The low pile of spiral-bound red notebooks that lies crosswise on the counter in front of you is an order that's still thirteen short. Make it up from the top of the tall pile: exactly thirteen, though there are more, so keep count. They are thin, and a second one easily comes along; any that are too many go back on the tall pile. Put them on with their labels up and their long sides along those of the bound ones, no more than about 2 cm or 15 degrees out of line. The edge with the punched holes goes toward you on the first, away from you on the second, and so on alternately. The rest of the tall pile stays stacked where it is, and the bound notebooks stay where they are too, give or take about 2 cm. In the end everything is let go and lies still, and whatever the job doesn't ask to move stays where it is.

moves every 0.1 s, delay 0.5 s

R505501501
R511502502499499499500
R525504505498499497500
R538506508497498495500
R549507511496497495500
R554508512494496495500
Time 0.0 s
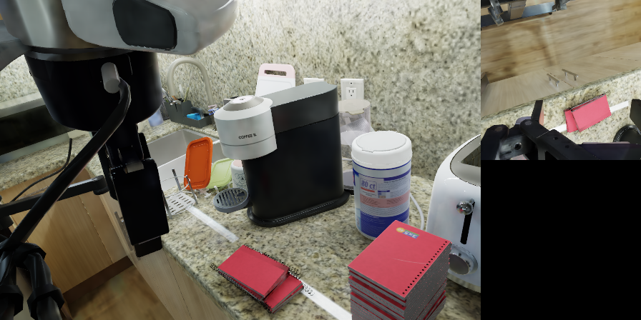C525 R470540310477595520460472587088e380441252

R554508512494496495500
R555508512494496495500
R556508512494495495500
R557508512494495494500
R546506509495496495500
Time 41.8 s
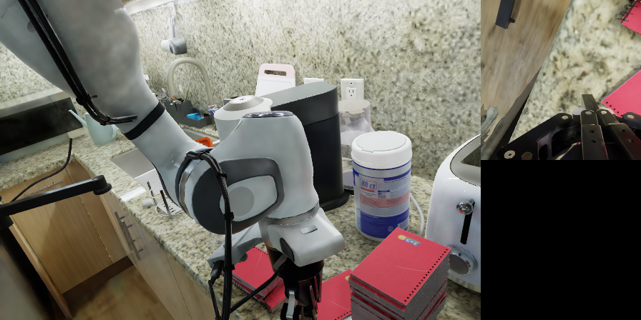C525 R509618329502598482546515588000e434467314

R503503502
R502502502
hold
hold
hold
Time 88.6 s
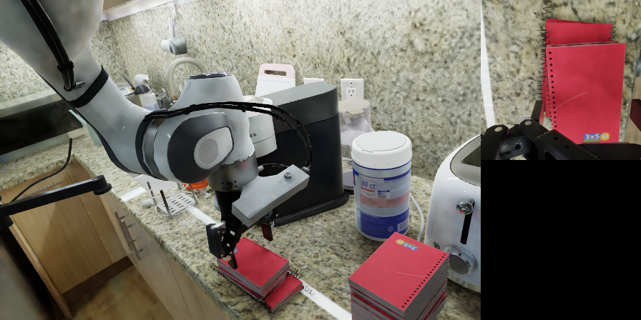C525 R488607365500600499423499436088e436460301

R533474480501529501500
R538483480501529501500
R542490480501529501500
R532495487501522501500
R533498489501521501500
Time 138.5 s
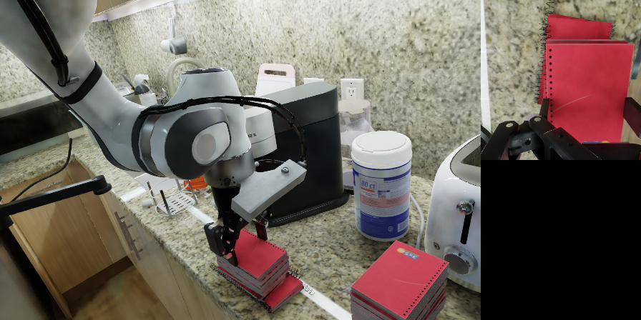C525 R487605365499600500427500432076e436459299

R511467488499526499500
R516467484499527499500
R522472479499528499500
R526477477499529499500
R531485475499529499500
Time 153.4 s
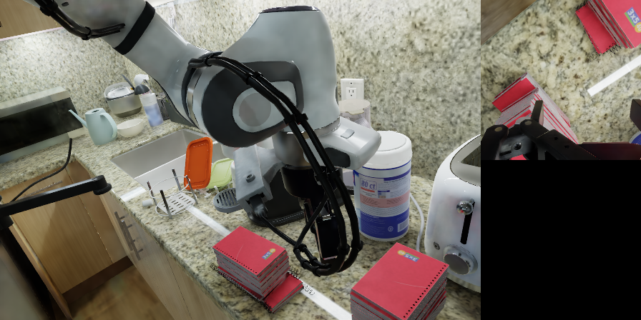C525 R518590345501600502496498600088e432456299

R531513489498483502500
R526512492498487502500
R523512492498487502500
R520511494497487502500
R519511495497488501500
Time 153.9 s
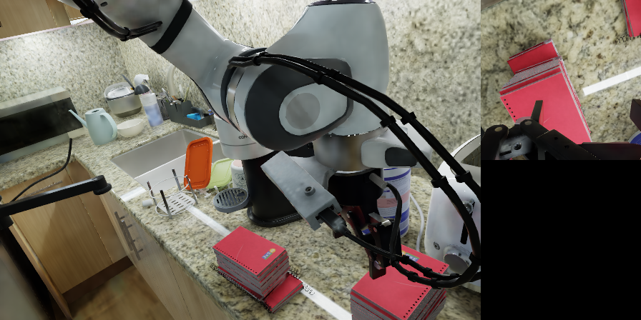C525 R531591337501600502470499595088e439460297

R518510495498489501500
R518511494498489502500
R515510495498492502500
R515510495498491502500
R515510495498489502500
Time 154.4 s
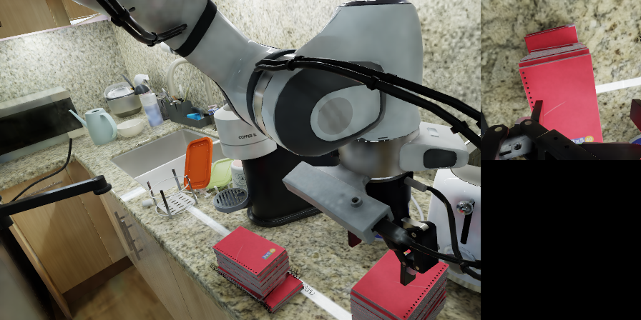C525 R537592334501600502455499589088e443463296

R513510496498491502500
R512509497498495501500
R510509498498498501500
R509508499
R509508499
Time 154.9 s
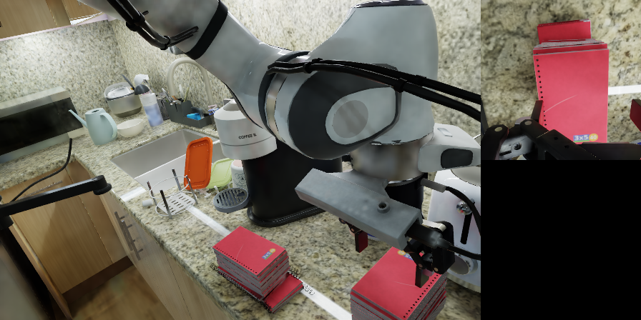C525 R540593333501600502445499583088e445464295

R509508498
R509507498
R507505499
R505502501
R502500502
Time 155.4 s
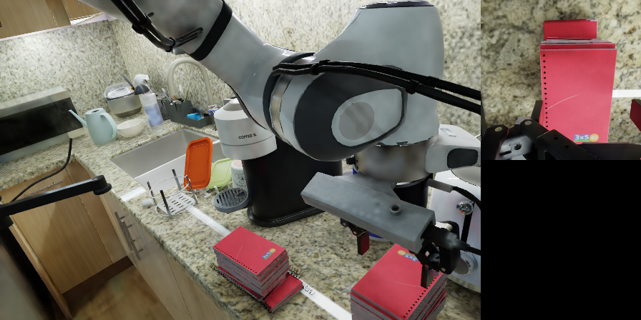C525 R541594332501600502439499579088e446465295

R499499502
R498498501
R498498500
R498498499
R498499499
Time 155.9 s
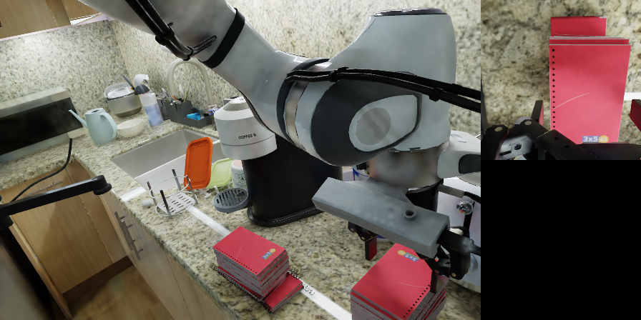C525 R543596331500600500438500578088e449468295

R498499499
R498499499
R498499499
R498499499
R496502498
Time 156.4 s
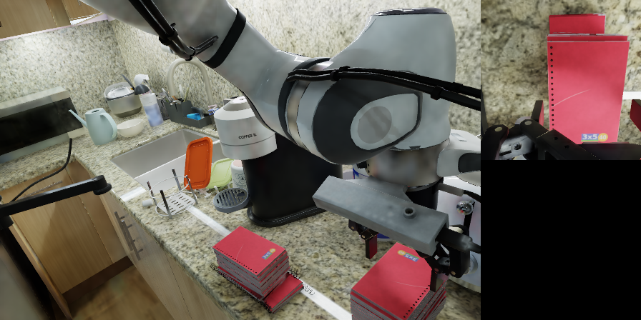C525 R544596332500600500439500579088e449468295

R494505496
R494507496
R495509497
R497507498
R499507499
R500506499
R501505499
R501505500
R501505500
R501505500
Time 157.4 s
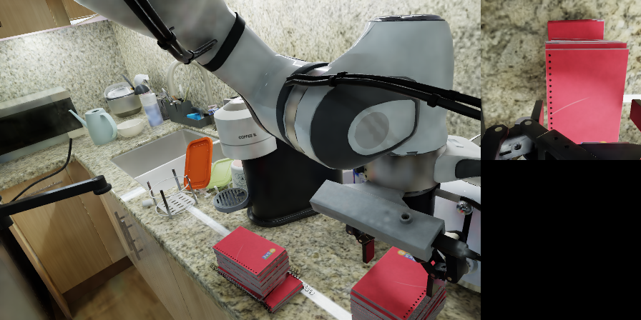C525 R542598331498600500439499579088e449468295

R502504500
R502503500
R502502500
R501501500500500500478
R501501500500500500478
R501500500500500500480
R501500500500500500490
R501499500500500500460
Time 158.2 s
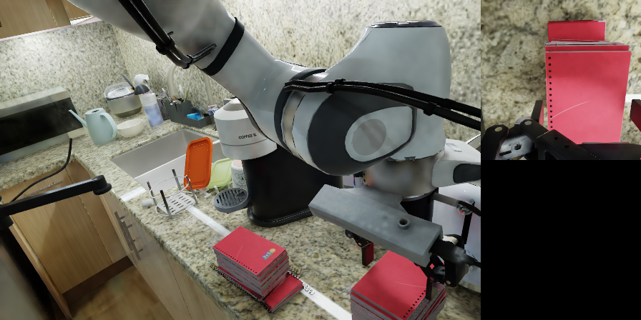C525 R542599331499600500439500579088e449468295

R501497500500500500460
R499494501500495500460
R498491502500490500490
R493487505500483500490
R488483508500477500490
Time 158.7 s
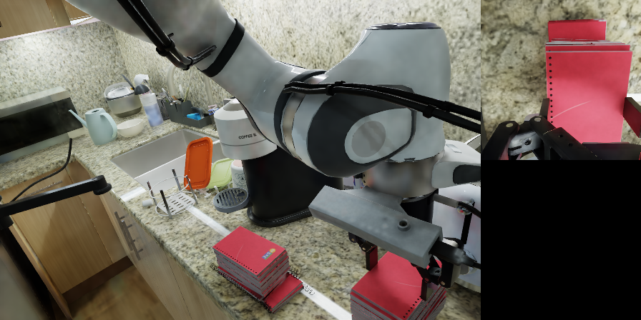C525 R542599331500600500439500579076e449468295

R481481512500474501490
R473480513501473501490
R466483514501472501490
R461485514500472501490
R457488515500472501490
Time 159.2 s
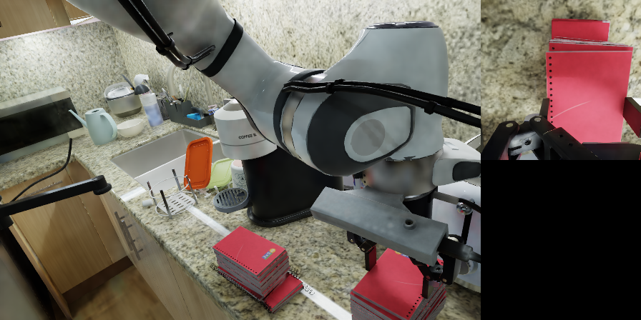C525 R542598332500600499432501573076e449468295

R455490517501472501490
R453491518501472500490
R452491519501472500490
R464491511500479500490
R464490512500479500490
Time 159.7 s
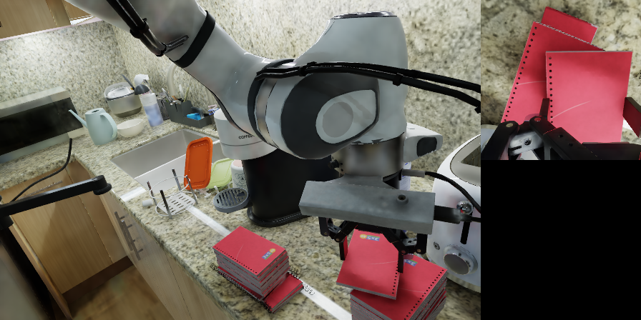C525 R534595339500600499412500548076e446464294

R463490514500478499490
R469491510500482499490
R465491513500480499490
R462491515500477499490
R470491511500482499490
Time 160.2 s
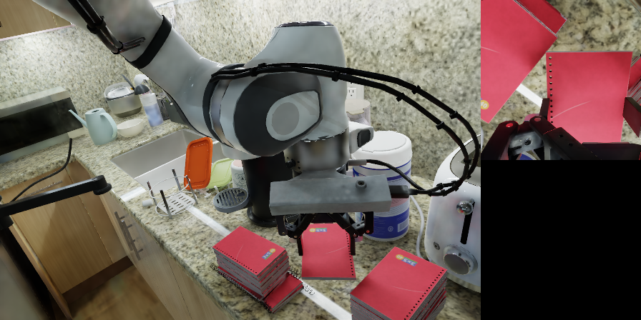C525 R520595347499600500402499521076e441460294

R468491512500481499490
R466492513500478499490
R463495515500474500490
R462498516500473500490
R473497510501480499490
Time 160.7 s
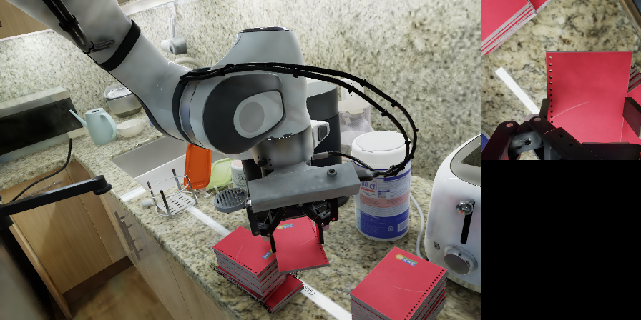C525 R510595353499600500400499497076e437457295

R477500508501480499490
R481501505500480499490
R484501504500482499490
R485502504500482499490
R488503504501482499490
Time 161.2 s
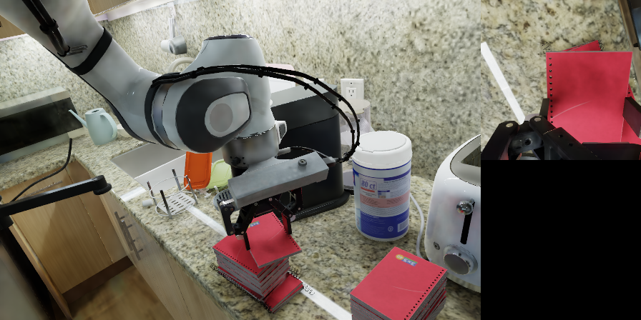C525 R496596361498600499405498469076e434456296

R489504504501483499490
R492504503500486500490
R494505502500488500490
R497507502500488500490
R498507502501489500490
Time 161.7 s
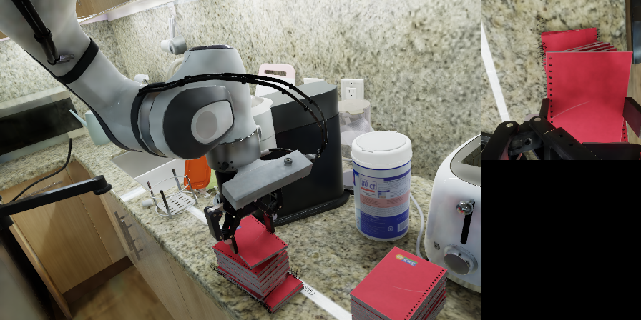C525 R490598364499600499414499449076e434456296

R499507502501492500490
R499506502501495500490
R500503501501496500490
R500501501501497500490
hold
